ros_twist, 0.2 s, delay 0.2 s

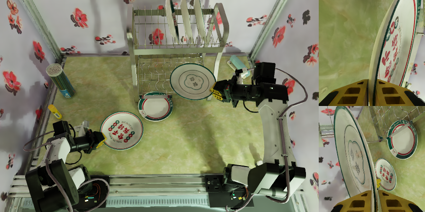R 283 -211 299, 43 75 -49, -25 -42 -87, 5. L 189 239 58, 41 -70 -58, 29 -50 81, 7. Camera -171 0 951, 51 -1 -86, -1 -100 1

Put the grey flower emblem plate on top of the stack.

right_twist: {linear: {x: 0.000, y: 0.000, z: 0.000}, angular: {x: 0.00, y: 0.00, z: 0.00}}
right_gripper: {position: 0.000}
left_twist: {linear: {x: 0.002, y: -0.002, z: -0.031}, angular: {x: 0.00, y: -0.02, z: 0.00}}
left_gripper: {position: 0.000}
